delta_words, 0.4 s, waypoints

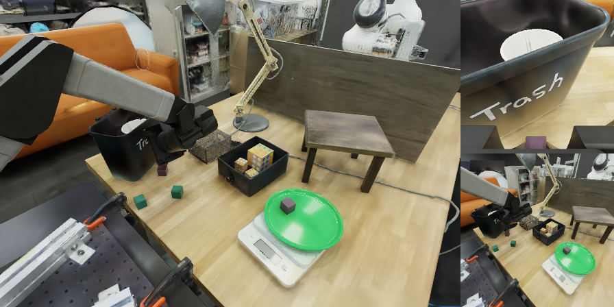R -200 416 540, -60 53 60, 72 3 69, 21. Camera 473, 0 59 81, 100 0 0

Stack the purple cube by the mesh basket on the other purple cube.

R up 17 near 1 tipaway 3 ccw 1 tipright 1 close 21
